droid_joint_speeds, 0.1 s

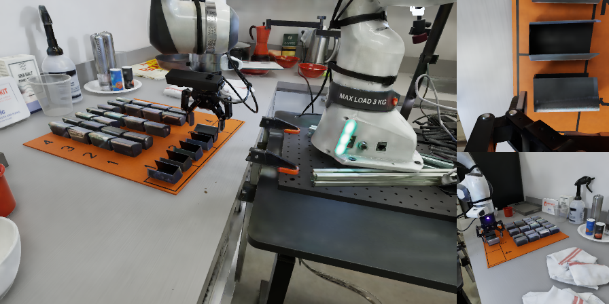R joints 53 30 -42 -152 77 161 32, 354 -36 34, 0 1 -100, 100 -7 0, 88. Camera 94 594 350, 25 -83 -50, -95 -32 5

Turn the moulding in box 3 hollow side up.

[-0.05, -0.02, 0.08, -0.03, 0.10, 0.06, -0.30, 0.23]
